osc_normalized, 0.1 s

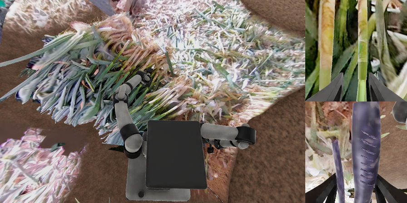R 172 -351 299, 46 8 -88, -18 98 0, 47. L 568 107 416, 37 -12 -92, -38 -93 -2, 33. Camera -199 39 1558, 46 1 -89, 3 -100 0

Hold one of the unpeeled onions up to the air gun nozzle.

[0.000, 0.000, 0.000, 0.000, 0.000, 0.000, 0.95, 0.002, -0.001, 0.003, 0.000, 0.000, 0.000, 0.25]
